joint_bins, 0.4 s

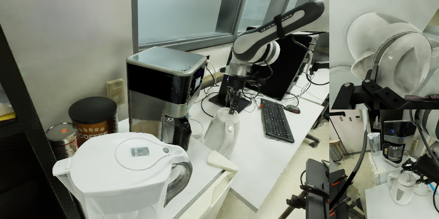R joints -34 33 10 -101 9 118 -53, 556 -195 225, -15 34 -93, -39 84 37, 87. Camera 430 525 650, 46 -70 -55, -80 -59 7

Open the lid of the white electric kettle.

141 95 127 91 116 156 146 255
